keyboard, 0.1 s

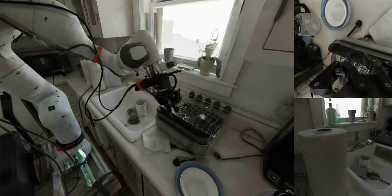R 113 331 417, 42 85 -33, -63 53 56, 31. Camera 576, -1 54 84, 100 1 0

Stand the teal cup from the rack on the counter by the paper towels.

> r1 w24 k1 e1 l1
